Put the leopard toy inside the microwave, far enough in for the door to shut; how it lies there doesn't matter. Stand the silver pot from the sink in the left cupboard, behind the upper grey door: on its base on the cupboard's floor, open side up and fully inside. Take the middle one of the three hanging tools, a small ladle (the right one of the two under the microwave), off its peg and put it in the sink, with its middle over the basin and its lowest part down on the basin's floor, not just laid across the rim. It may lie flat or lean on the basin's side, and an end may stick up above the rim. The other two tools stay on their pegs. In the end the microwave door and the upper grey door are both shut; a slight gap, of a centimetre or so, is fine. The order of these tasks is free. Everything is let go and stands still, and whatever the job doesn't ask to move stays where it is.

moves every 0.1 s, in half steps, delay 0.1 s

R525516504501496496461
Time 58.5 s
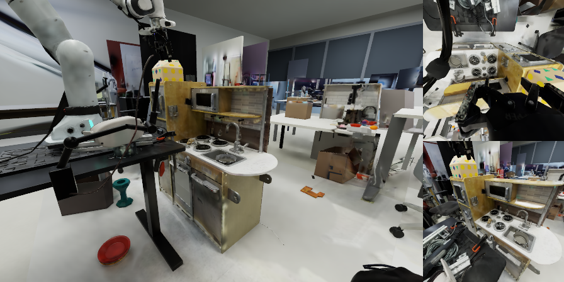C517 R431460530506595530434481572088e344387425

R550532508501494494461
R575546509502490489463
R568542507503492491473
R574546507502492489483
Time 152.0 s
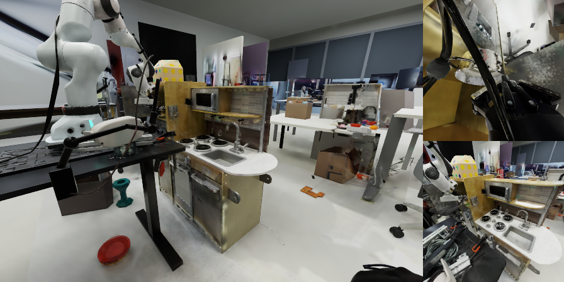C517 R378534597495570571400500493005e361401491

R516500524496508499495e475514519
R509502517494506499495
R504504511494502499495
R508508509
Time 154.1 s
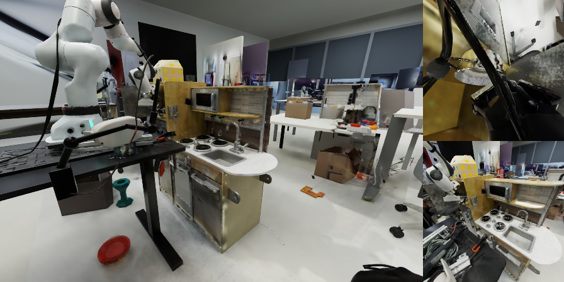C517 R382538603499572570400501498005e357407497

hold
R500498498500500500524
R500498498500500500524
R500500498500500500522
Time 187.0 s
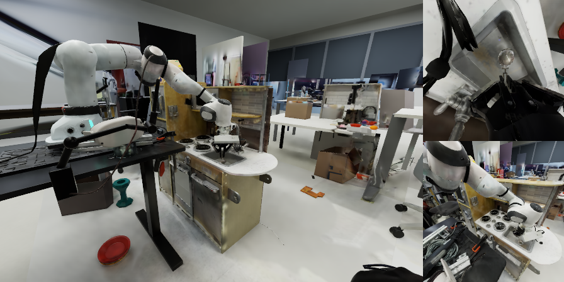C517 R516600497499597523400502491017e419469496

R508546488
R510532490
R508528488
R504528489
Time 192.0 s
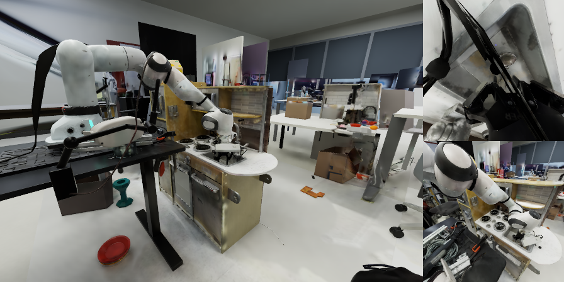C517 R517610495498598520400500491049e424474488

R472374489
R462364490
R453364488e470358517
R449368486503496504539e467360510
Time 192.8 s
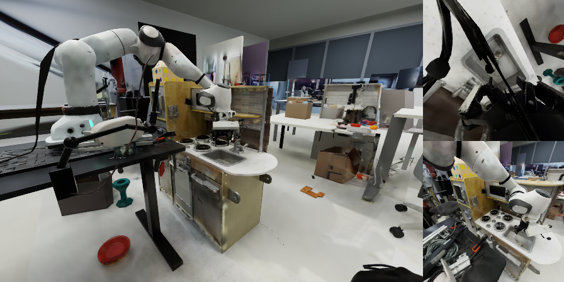C517 R514578490500598520400502492075e418447493

R478490500501496504509
R484498501501494504500
R490496504
R495494505
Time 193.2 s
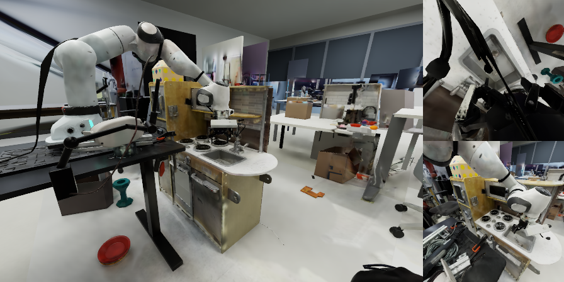C517 R511577490499598521400500492089e417443493

R499492504
R500492502
R502494500
hold
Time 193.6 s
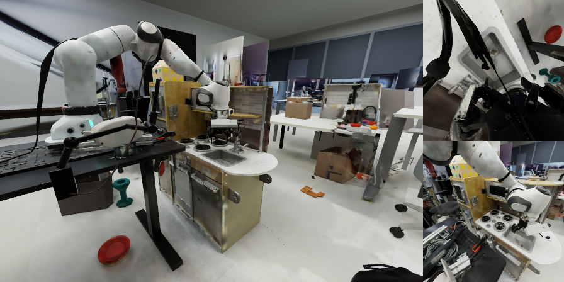C517 R511576490498598521400500490089e417443493

hold
hold
hold
hold
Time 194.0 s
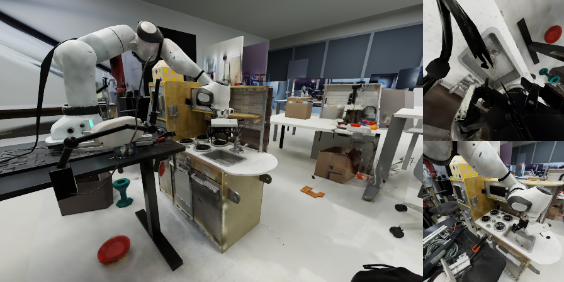C517 R511575490498598521400500490089e417443492

hold
hold
hold
hold
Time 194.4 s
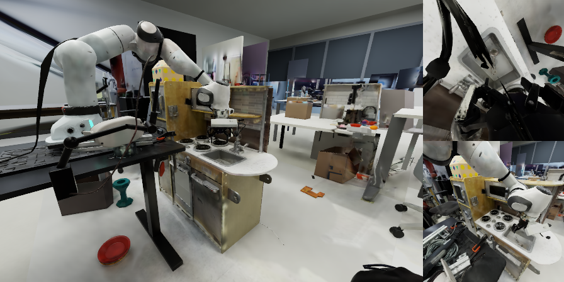C517 R511575490498598521400500490089e417443492

hold
hold
hold
hold
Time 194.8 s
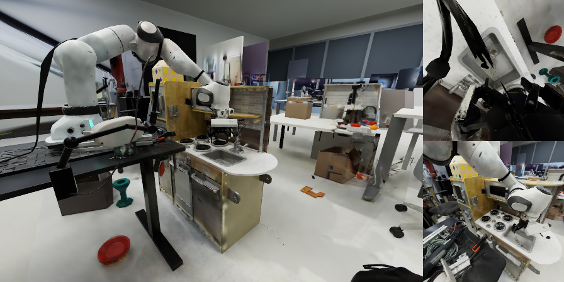C517 R511575490498598521400500490089e417443492

done
